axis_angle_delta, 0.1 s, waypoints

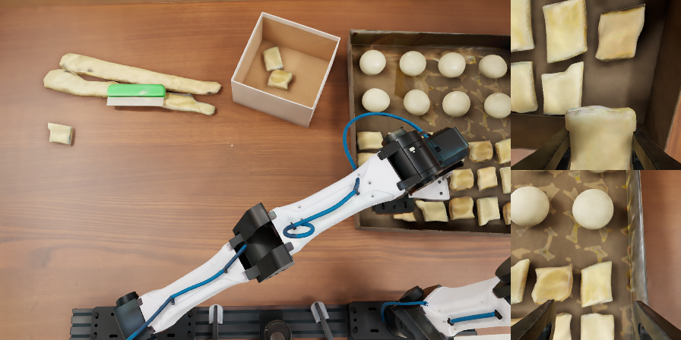R 315 -528 124, 64 -1 -77, -2 -100 0, 51. L 233 -223 98, 4 -13 -99, -100 0 -4, 36. Camera 38 27 919, 29 0 -96, -2 -100 -1

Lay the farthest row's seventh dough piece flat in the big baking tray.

right position: 0.0 0.0 0.0; rotation: 0.60 0.75 -0.27 0.2; gripper: 5.3
left position: -0.9 -0.2 -5.2; rotation: 0.39 0.80 -0.46 3.5; gripper: 3.4
